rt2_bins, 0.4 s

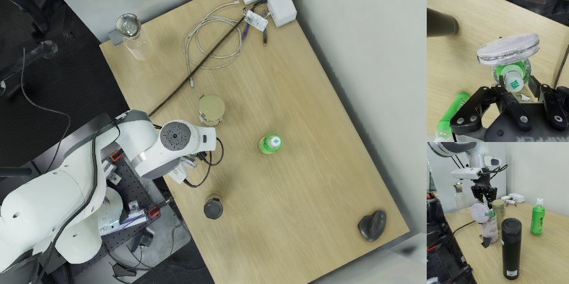R 386 -13 205, 4 -1 -100, -18 98 -2, 48. Camera 399 -127 1361, 4 6 -100, 81 -58 0

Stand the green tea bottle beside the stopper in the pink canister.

0 112 119 135 128 133 163 113
